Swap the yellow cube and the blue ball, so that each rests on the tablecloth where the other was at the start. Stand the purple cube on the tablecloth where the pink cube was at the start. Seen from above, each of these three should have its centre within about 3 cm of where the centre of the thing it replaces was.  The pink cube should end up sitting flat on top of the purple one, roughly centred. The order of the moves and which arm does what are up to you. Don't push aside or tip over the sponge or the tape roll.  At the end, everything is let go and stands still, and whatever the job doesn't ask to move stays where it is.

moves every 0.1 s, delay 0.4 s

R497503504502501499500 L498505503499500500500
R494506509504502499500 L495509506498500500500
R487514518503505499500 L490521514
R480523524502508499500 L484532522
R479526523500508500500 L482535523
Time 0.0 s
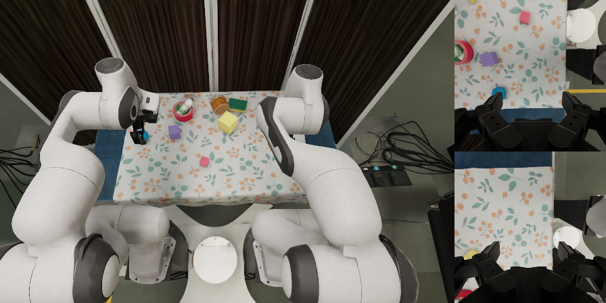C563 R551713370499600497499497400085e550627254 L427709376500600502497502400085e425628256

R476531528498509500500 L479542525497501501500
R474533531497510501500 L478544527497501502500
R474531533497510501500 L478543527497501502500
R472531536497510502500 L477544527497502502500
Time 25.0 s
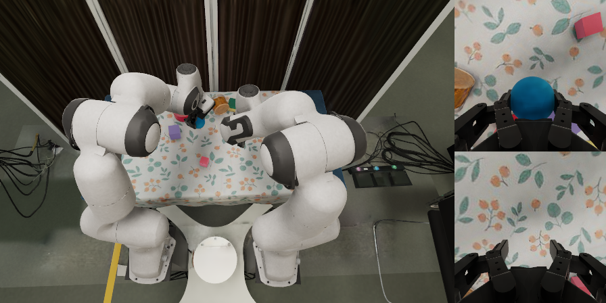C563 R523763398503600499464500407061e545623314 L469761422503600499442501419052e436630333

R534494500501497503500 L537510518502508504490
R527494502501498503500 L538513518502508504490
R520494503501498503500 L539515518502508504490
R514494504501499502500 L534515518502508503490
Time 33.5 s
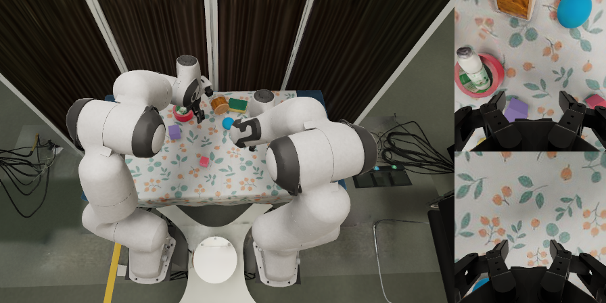C563 R530763394500600500469501405061e547622309 L462757427497600499564501423076e438630332

R456508493 L487500491501480496500
R457509494 L488499491501481496500
R455511495 L488499491501481496500
R454512497 L488499491502480496500
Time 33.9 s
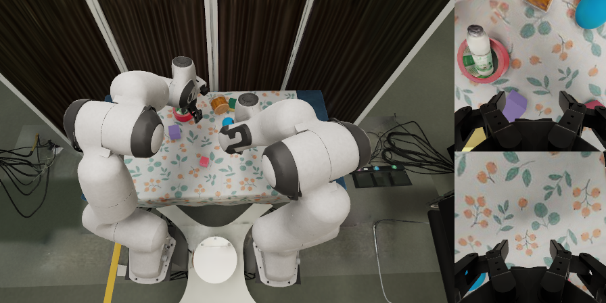C563 R517763390500600501469501405061e544622309 L458757426497600499577502436076e437629331

R455513499 L488500492502481497500
R453513500 L488500491502480497500
R452514500 L488500491502480497500
R453513500 L489499492502481496500
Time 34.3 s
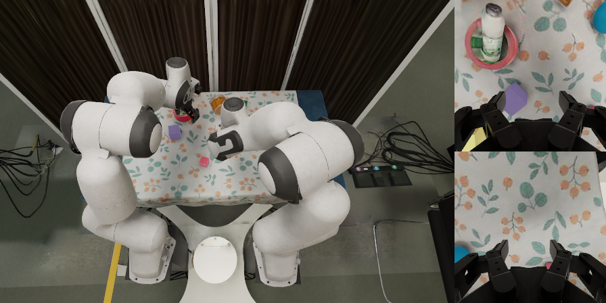C563 R504763386500600501468501405061e541622309 L453758425497600498587502451076e436629330

R455513500 L488499492502480496500
R460513501 L488499492502481496500
R466512502 L489499492502482496500
R476511503 L493498492502486496500
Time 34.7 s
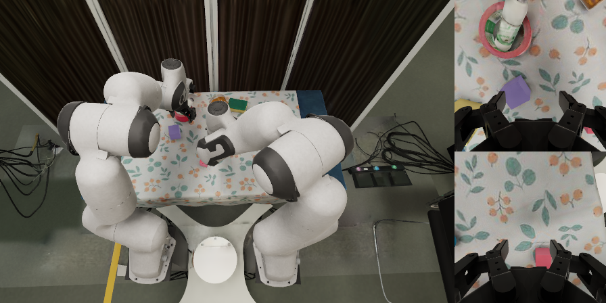C563 R491764383500600502468502405061e538623311 L448758424497600498595503468076e435628329

R482510504 L492498492502485496500
R486509504 L491498492502484497500
R488508503 L490498492502483497500
R490508503 L493498493501487497500
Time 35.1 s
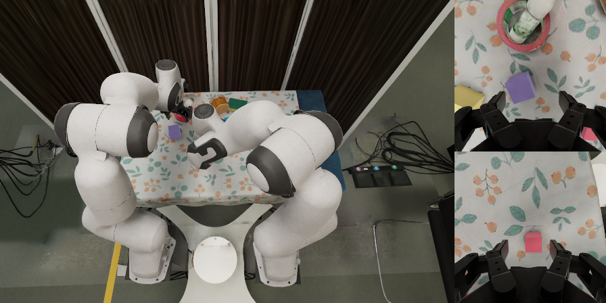C563 R480765381499600502469502405061e535624314 L444759423497600499599503484076e434628329

R492508503 L495498493502488496500
R494508503 L495498493502488496500
R495508504 L495498493502487496500
R495507504 L496498493502490496500
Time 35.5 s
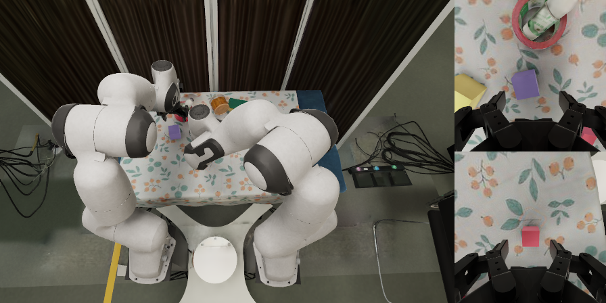C563 R477766381499600502468501405061e534625315 L440759423497600498600503498076e433627328

R496507503 L497498494502491496500
R497505503 L497498494502491496500
R499503502 L499498494502493497500
R501500502 L500498494502495497500
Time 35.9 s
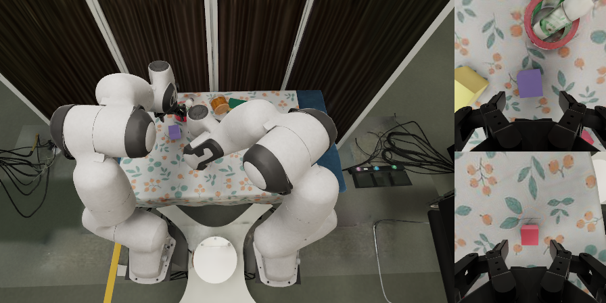C563 R476766381499600502469502405061e533625316 L438759422497600498600503508076e433627328

R503498501 L502498495502496497500
R503497500 L502498495502497497500
R502497499 L502498495502497497500
R502498498 L502498495502498497500
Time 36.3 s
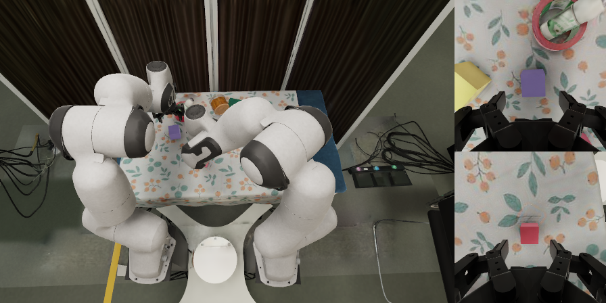C563 R474768382500600500469500405061e532627319 L436759422497600498599503513076e432627327

R501498498 L502498495501498497500
R502498498 L502498496
R502498499 L502499498
R502498499
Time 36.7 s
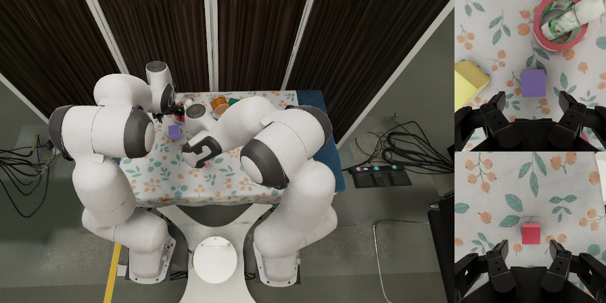C563 R475769382500600500469500405061e532627319 L436759422497600499599503515076e432627327

R502498499
R502498499
R502498499 L499501501
R502498498 L499501501
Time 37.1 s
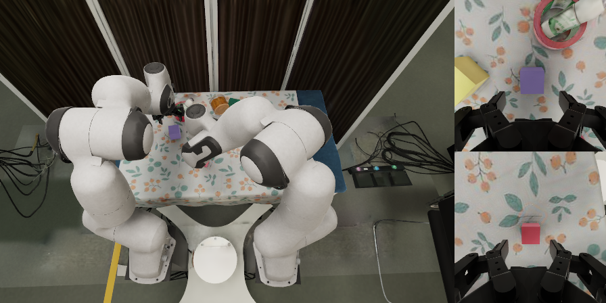C563 R475769382500600500469500405061e532627319 L437758420500600500598500518076e432626325

R502499498
hold
hold
hold
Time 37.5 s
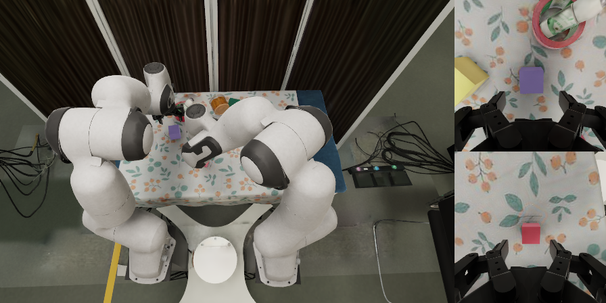C563 R475768382500600500469500405061e532627319 L437758420500600500599500517076e432626325

hold
hold
hold
hold
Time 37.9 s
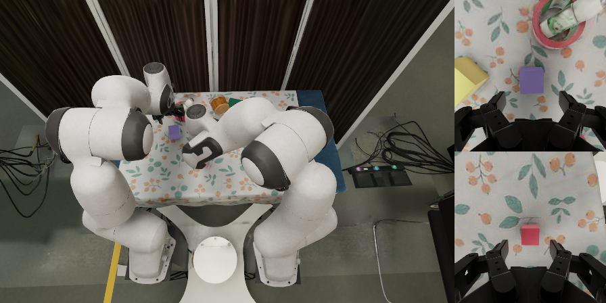C563 R475768382501600501469501405061e532626318 L437758420500600500599500516076e432626325

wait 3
R498505501 L500506502
R498509502499499501500 L500511503500499500500
R498521502 L500524504500498500500
R497533502 L500537505
R497541503 L500545505
R497542503 L501547504500499501500
R496538502 L502543503
R494527503 L503529503
R493519504 L503522504
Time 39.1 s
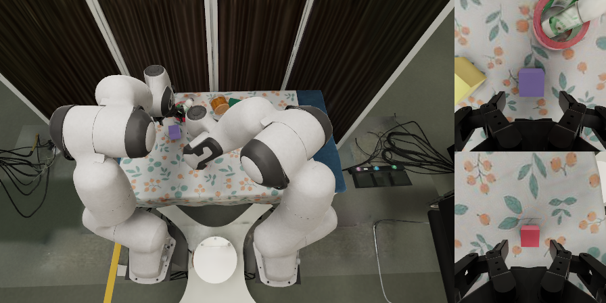C563 R476771381500600500470501405061e532627320 L437763421500600500598500518076e433628328

R492512505 L503517506
R493510505 L503515507
R493510505 L503514507
R494510504 L503514506
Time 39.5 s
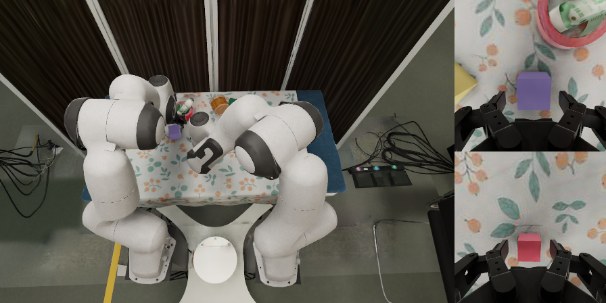C563 R477780381500600499471499404061e529631326 L436775420499600499598501519076e436632336

R494511504 L503513506
R494510504 L503513505
R494510504 L503512504
R494509504 L503512504
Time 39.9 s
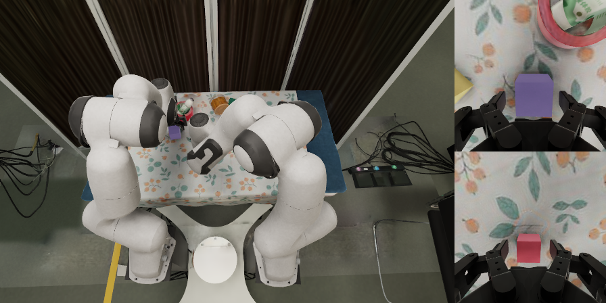C563 R477780381500600499471499404061e529631327 L436778420499600500598501519076e437634338

R494509505 L503509504
R495508504 L503507504
R496506504 L503505505
R497504503 L503503505
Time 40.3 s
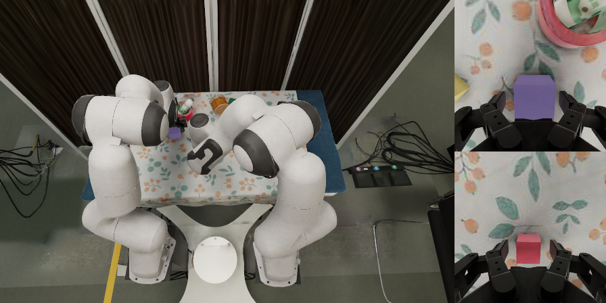C563 R476781380500600499471499404061e528632327 L436781420499600499598501519076e437635340

R499501502 L503503505
L503503505
R501497499 L503503504
R501497499 L502503503
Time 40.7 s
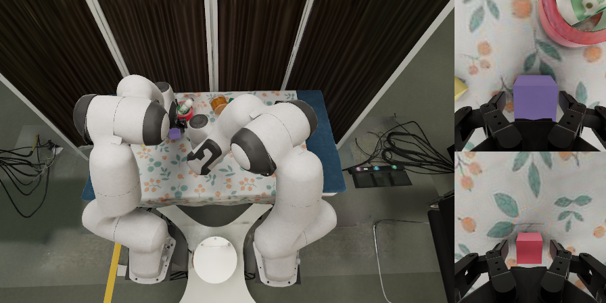C563 R475783381500600500470499405061e527633329 L436782419499600499598501519076e437636341

R501497499 L501502502
R501497499
R501497499
R501497499
